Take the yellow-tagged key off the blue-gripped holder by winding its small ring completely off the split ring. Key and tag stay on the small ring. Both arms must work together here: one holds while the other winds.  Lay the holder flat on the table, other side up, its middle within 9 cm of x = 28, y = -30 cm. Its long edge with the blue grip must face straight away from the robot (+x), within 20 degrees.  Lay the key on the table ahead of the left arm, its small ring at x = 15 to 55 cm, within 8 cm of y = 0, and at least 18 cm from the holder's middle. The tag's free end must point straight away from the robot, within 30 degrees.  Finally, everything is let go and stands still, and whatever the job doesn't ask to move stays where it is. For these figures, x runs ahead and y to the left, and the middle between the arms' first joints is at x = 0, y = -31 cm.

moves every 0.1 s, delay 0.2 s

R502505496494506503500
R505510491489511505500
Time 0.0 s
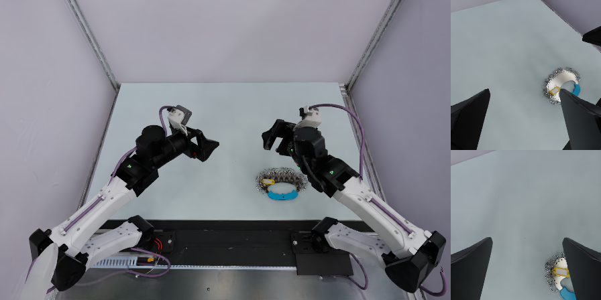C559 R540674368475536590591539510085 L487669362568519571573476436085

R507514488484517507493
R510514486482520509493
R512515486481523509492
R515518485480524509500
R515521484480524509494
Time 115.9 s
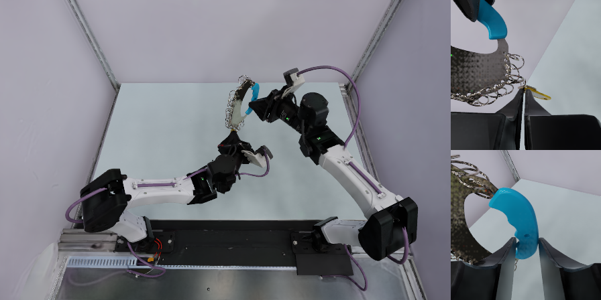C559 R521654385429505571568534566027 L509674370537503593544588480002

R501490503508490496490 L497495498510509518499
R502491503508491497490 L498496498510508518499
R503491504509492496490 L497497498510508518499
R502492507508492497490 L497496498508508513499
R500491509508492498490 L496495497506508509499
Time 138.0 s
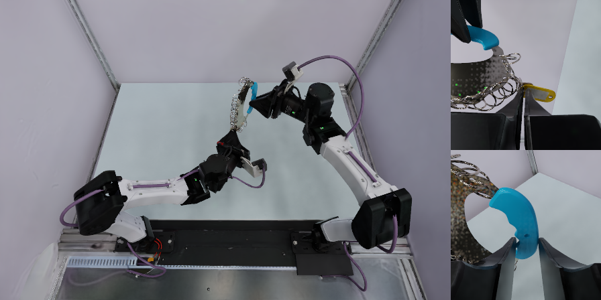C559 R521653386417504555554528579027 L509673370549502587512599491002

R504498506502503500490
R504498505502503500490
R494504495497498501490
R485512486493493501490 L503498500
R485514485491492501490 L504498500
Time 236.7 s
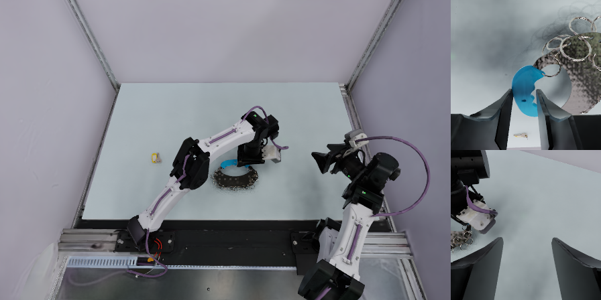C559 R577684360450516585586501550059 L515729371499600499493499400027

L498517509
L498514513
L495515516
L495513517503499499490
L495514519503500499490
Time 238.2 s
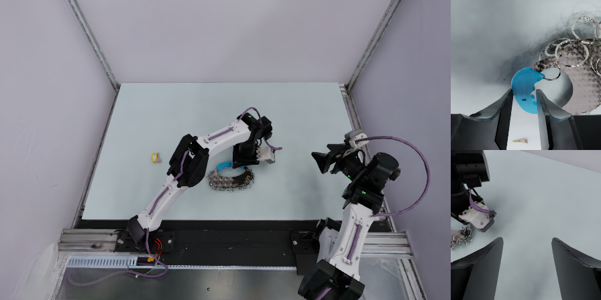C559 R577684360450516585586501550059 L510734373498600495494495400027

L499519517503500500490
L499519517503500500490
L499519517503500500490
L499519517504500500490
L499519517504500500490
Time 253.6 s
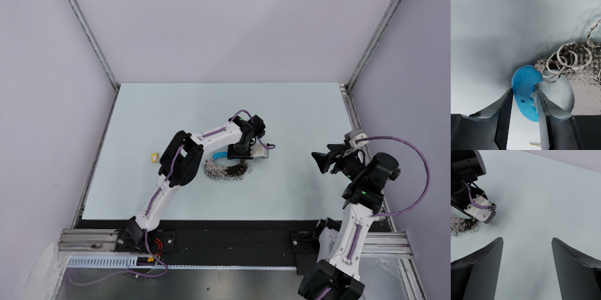C559 R577684360450516585586501550059 L505737385500598520492519402028

L505497501502500496490
L505497500501501496490
L505497500501501496490
L505497499501500497490
L504497499501500497490
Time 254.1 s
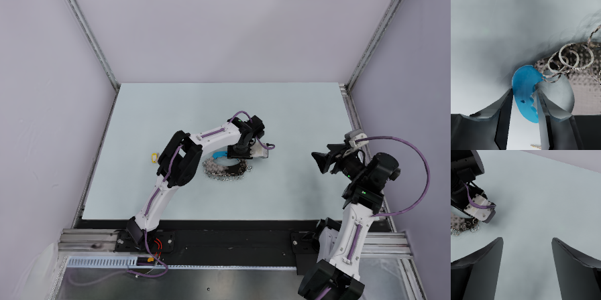C559 R577684360450516585586501550059 L505737386501598522492522403028

L504497499500500497490
L504497499500500497490
L504497499500500497490
L504497499
L504497499
L504497499
L504497499
L503497499
L506497500500500497490
L508497500500500497490
L510497500500500496490
L512497500500500496490
L514496501500500495490
L516496501500500495490
L518496502500500495490
L520496502500500494490
L519496501500500494490
L517496499499499495490
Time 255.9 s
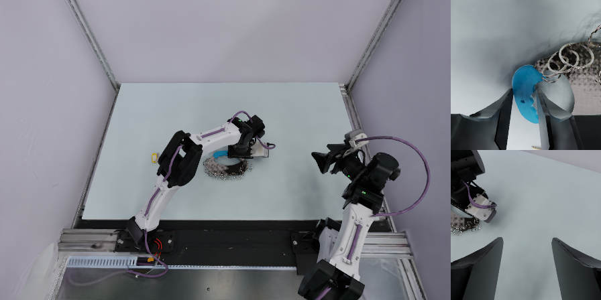C559 R577684360450516585586501550059 L507737387502597523492523403028

L516496498499499495490
L516496498499499495490
L513497496499500496490
L513497496498500496490
L513497496498500496490
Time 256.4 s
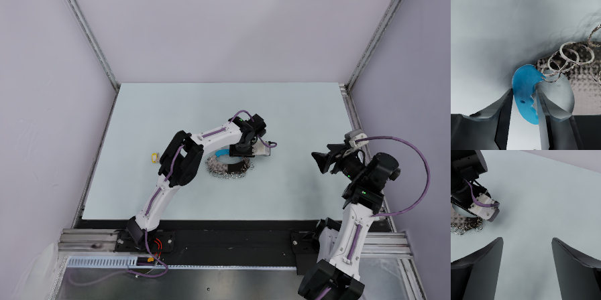C559 R577684360450516585586501550059 L508737388504597524493524403027

L513496496498500496490
L511497495498500497490
L507497494
L504497494
L500497496
L498497498
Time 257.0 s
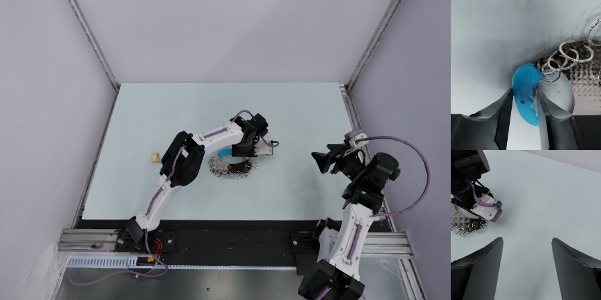C559 R577684360450516585586501550059 L511737388507597524494524403027

L496497499
L496497500
L495497500
L495497500
L496497501
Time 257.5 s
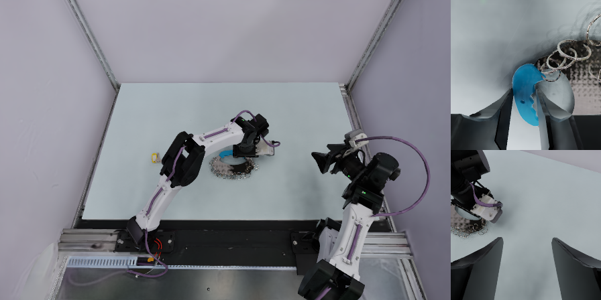C559 R577684360450516585586501550059 L512737387508597522494523403027

L497497502
L497497502
L498497502
L499498503
L499498502
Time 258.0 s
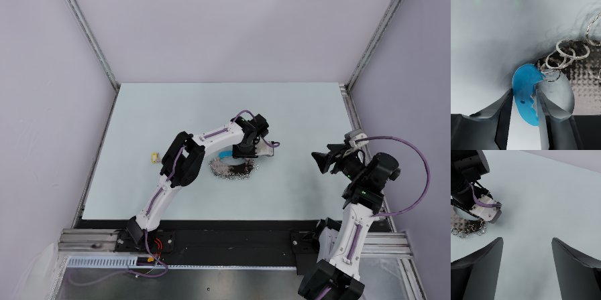C559 R577684360450516585586501550059 L512737386508597521494522403027

L499498502
L499498502
L499498502
L500498502
L500498502
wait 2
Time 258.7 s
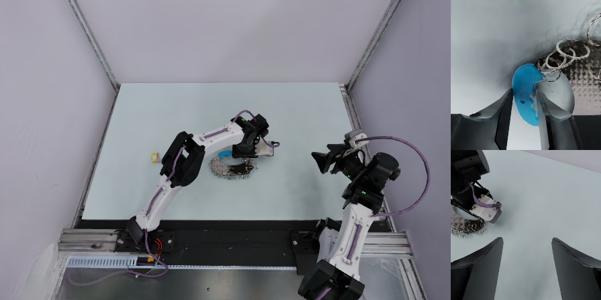C559 R577684360450516585586501550059 L512737387507597522494522403027

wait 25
L503500500501500499490
L507500500501500498490
L509500501502500497490
L511500501502499497490
L514501501502499496490
L515501500502500496490
L516503499502499496490
L515505498501499496490
L512506498500499497490
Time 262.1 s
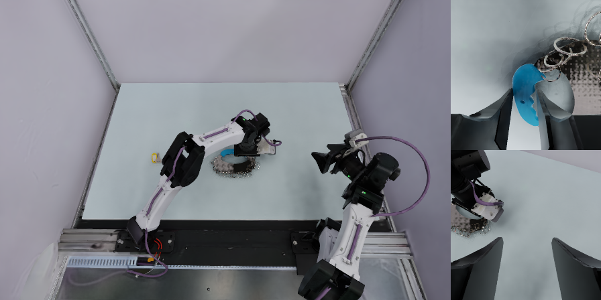C559 R577684360450516585586501550059 L514736388510596524494525403027

L512507499500499497490
L512508498500499497490
L511509497
L509511496
L507511496
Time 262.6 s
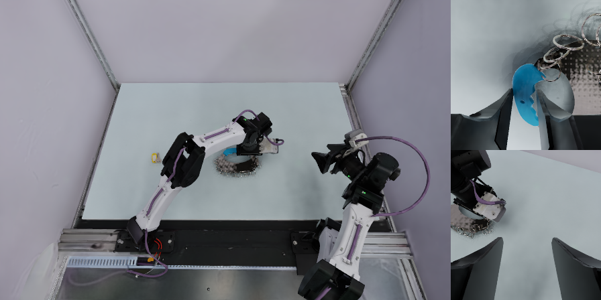C559 R577684360450516585586501550059 L517734389513595527495528404027

L506511497
L505512497
L505512497
L504512497
L502512497
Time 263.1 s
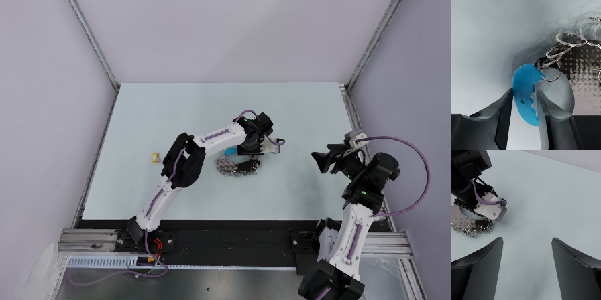C559 R577684360450516585586501550059 L518734389514595528495528404027

L500510497
L499509497
L498506497
L498505497
L498505497
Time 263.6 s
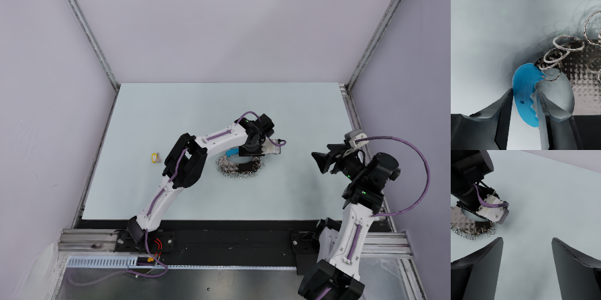C559 R577684360450516585586501550059 L519736389514595527496528404027

L498504498
L498504498
L498504498
L499504498
L499503497
L499503498
L499503498
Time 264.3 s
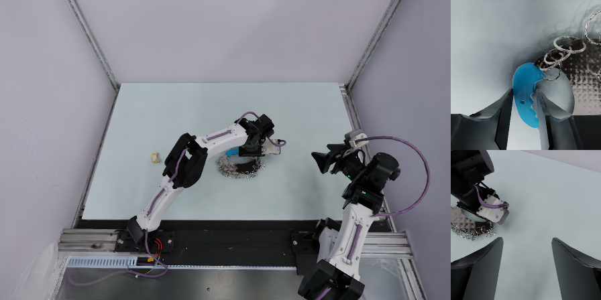C559 R577684360450516585586501550059 L519736388514595527496528404027

L499502498
hold
hold
hold
hold
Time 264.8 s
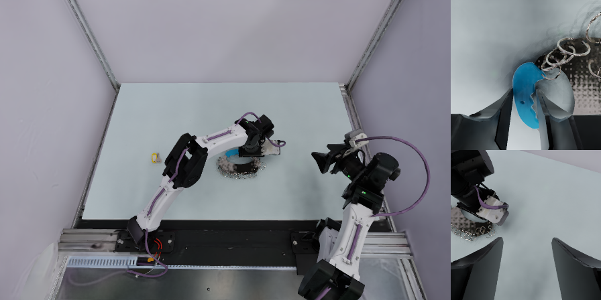C559 R577684360450516585586501550059 L519737388514595527496528404027

hold
L500499499500500500515
L500499499500500500515
L500498499500500500514
L499500496
L498500495
L498499495
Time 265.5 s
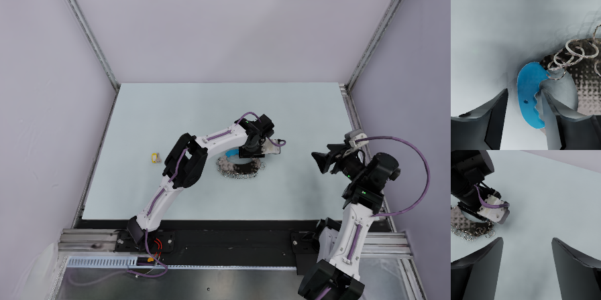C559 R577684360450516585586501550059 L519736389514595529497530405040

L497494494
L497488492
L495477489
L493467486
L490454483497501502500
L488441484498501504500
L488427489500500504500
L493430498504500501500
L490431497504500502500
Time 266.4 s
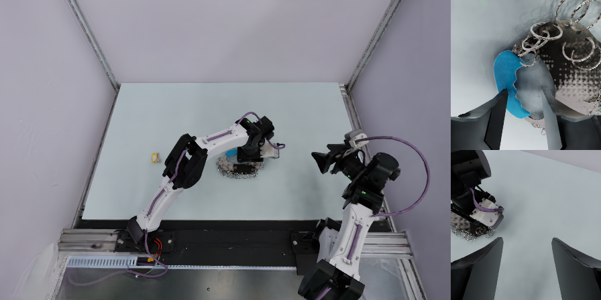C559 R577684360450516585586501550059 L517734382509598519495520402041

L484436492502500505500
L483430491501500506500
L486443495502500505500
L485467496501500506500
L482490495500500508500
